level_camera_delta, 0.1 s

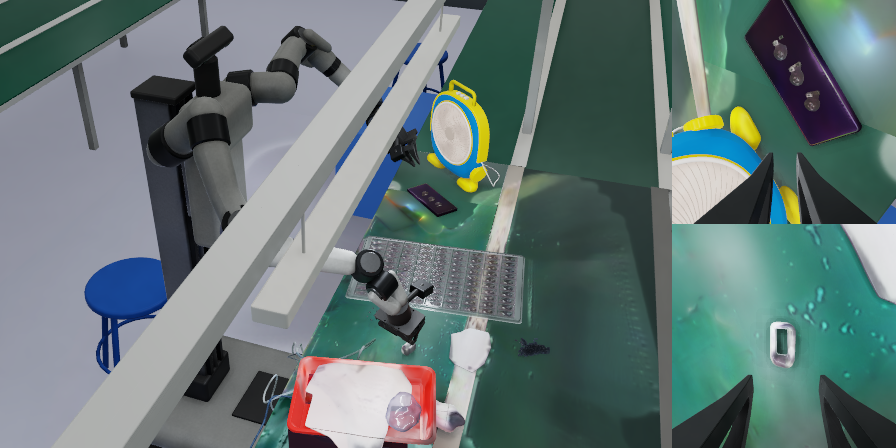R 165 1218 1307, 22 94 25, 74 1 -67, 45. L 251 1160 2041, 55 83 -10, -81 56 15, 15. Camera 1285, 0 56 83, 100 0 0

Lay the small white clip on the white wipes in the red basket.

R502505500500501499501 L500500500500500500501
